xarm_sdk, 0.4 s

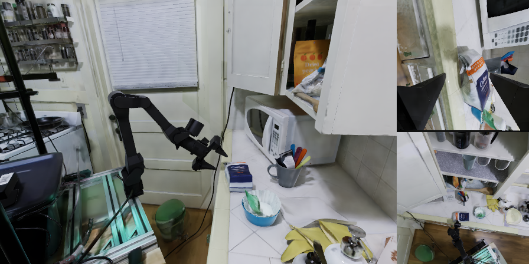R 366 -71 69, 70 -40 -59, 40 -46 79, 86. Camera -73 -691 510, 45 82 -36, 87 -50 -4
arm.set_servo_cartesian([366.4, -71.1, 69.2, 126.4, -9.3, 53.5])
arm.set_gripper_position(848)

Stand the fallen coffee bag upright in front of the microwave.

arm.set_servo_cartesian([368.6, -74.0, 62.3, 116.8, -5.4, 58.8])
arm.set_gripper_position(674)
